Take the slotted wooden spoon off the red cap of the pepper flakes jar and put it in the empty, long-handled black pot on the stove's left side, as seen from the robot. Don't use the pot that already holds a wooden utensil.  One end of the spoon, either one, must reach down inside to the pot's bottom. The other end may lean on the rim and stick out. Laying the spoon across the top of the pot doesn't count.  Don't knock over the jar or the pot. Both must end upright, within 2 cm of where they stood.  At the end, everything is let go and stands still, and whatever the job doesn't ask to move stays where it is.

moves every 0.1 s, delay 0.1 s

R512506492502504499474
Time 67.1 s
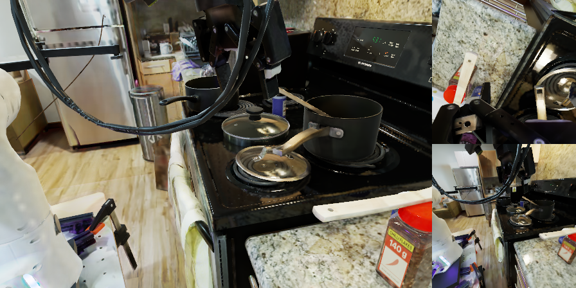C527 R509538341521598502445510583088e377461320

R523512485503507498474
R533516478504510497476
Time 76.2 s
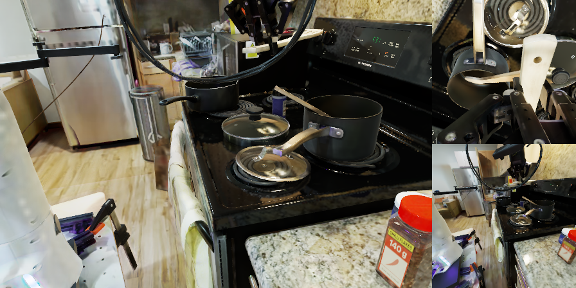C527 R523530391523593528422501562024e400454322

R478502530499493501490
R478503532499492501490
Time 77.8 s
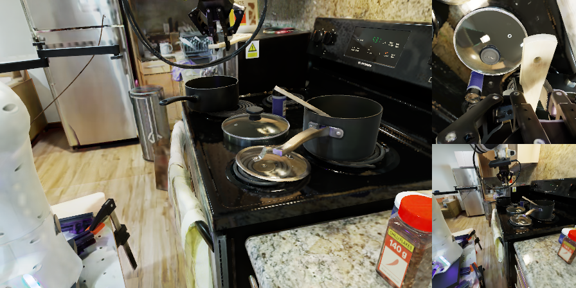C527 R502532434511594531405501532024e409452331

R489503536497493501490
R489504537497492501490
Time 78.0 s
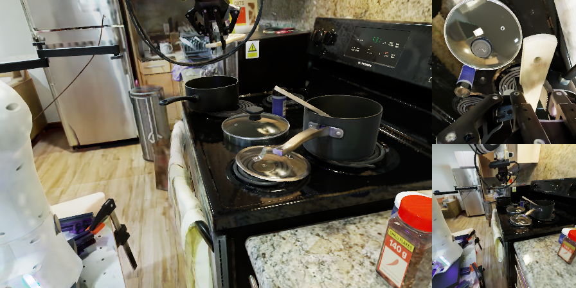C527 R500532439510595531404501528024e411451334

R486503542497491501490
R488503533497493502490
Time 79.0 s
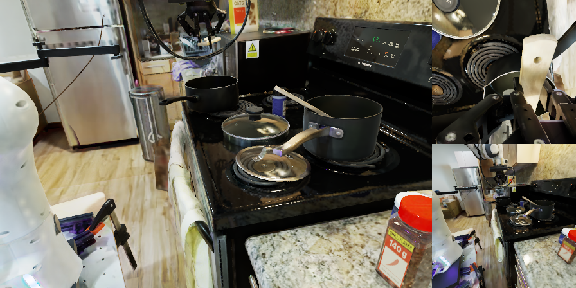C527 R490535465504595530400502509024e419452349

R492501515497496502490
R493501511497497502490
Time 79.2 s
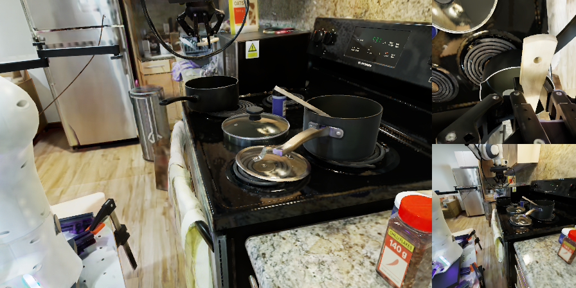C527 R489535468504596529400502507024e420453351

R494501509497497502490
R494501507497497502490
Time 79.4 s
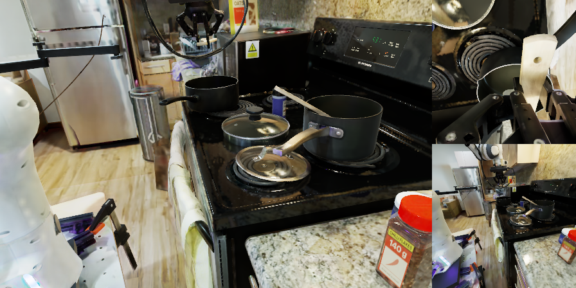C527 R489535470503596529400502505024e420453353

R493500507497497502490
R493500507497498502490
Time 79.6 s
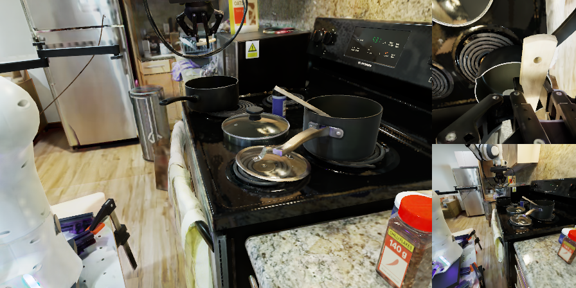C527 R488535472503596529400502504024e421453354

R494500505497498502490
R495501502497499502490
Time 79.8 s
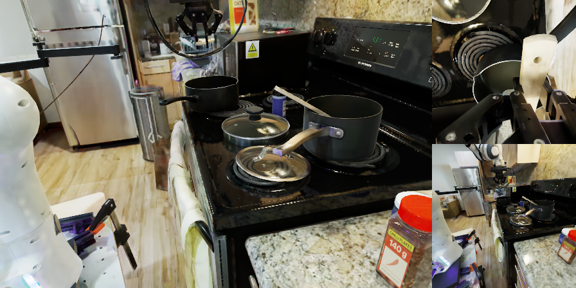C527 R487535473502596528400502503024e421454355

R497501499498499502490
R497501498
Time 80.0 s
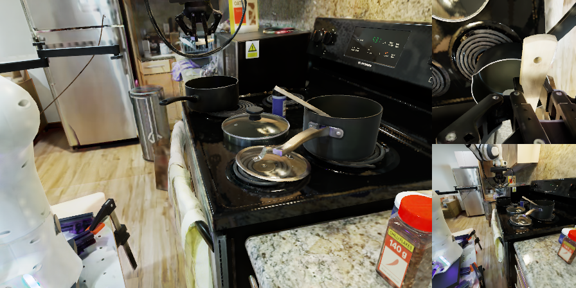C527 R487535474502596528400502502024e422454355

R497500497
R497500497
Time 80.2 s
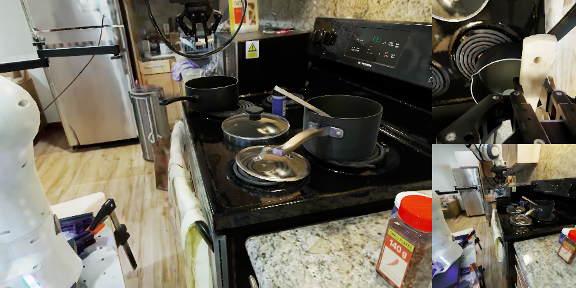C527 R487535474502596528400502502024e422454356

R498500497
R499500498
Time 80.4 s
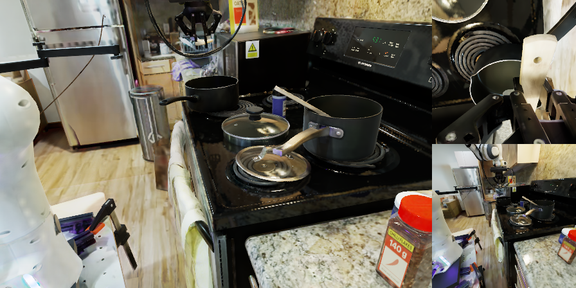C527 R487535474501596527400501501024e422454356

hold
hold
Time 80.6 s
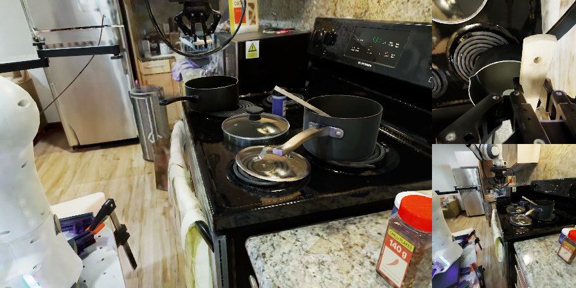C527 R486535474501596527400500501024e422454356

hold
hold
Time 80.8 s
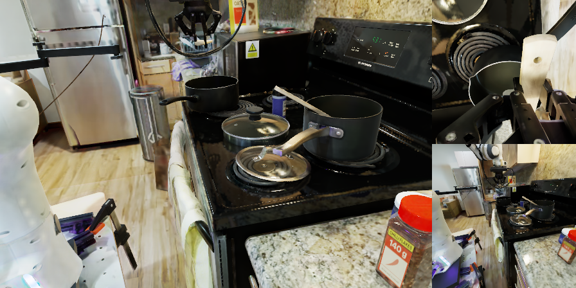C527 R486535473500596527400500501024e422454356

hold
hold
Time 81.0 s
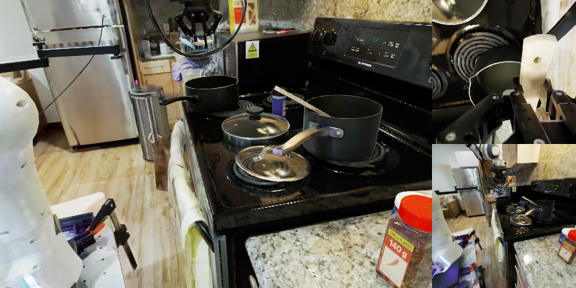C527 R486535473500596527400500502024e422454356

R503514499494500500490
R506528497488500500490
R510540499483501500490
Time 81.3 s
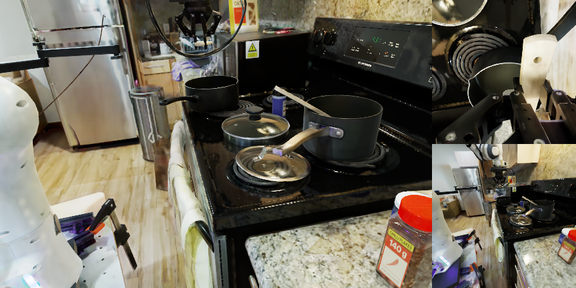C527 R486537473499597525400499501024e422454357

R513547503481501498490
R514549509480502498490
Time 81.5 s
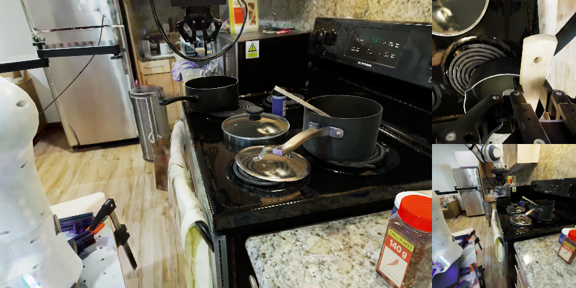C527 R486542472498599517400498500024e425456361

R513548514480502497490
R511534513485502497490
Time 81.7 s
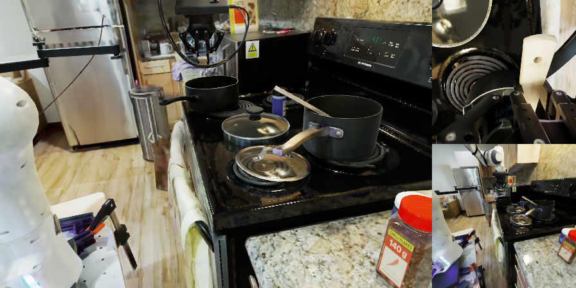C527 R487550472497600507400497500024e428458367

R509528516487502496490
R508522516488502496490
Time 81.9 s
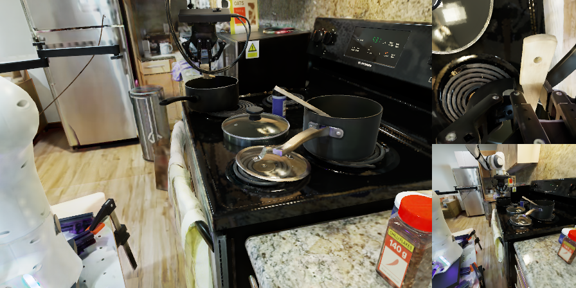C527 R488557474496600500400496499024e431462373

R507519515489502496490
R506517514490502496490
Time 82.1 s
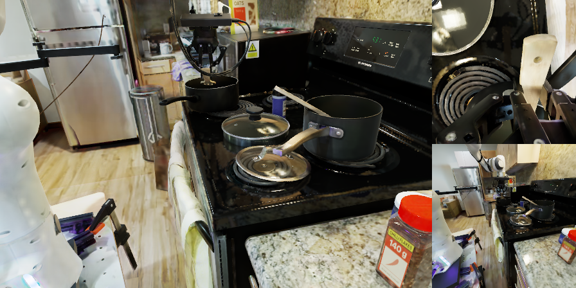C527 R488560476496600495400496499024e433465377

R507514511492503495490
R507512508494503495490
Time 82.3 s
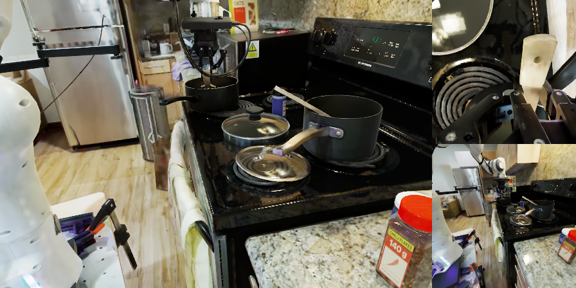C527 R488563478496600491400496500024e435467381

R506510506496502495490
R505508504497502495490
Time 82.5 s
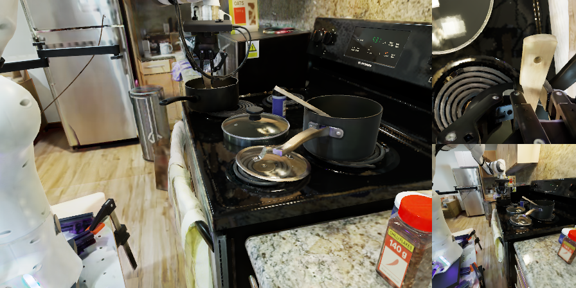C527 R489565479496599489400496500024e436469383

R504508503497502495490
R504508503498502495490
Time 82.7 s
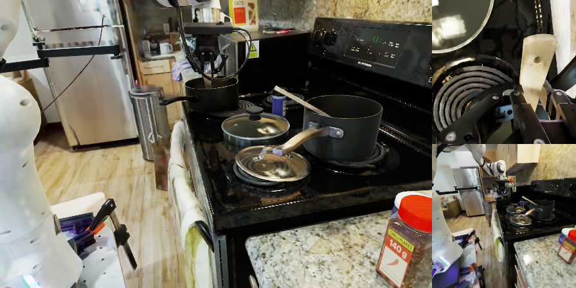C527 R489567480495599489400495500024e436470384

R504508503498502495490
R504507503498502494490
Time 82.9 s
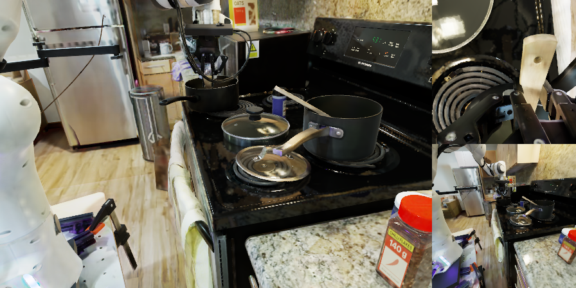C527 R489568480495599489400495500024e437471385

R504505503498502494490
R504503503499502494490
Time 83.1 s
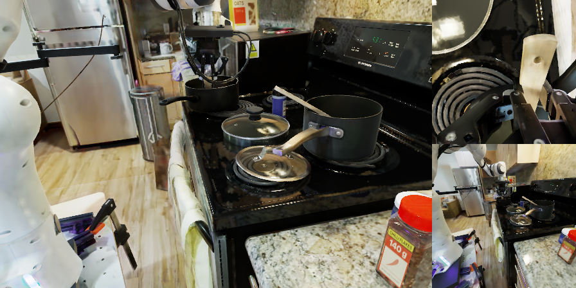C527 R489569480495599488400495500024e437471385

R504502502499501494490
R504502502499501494490
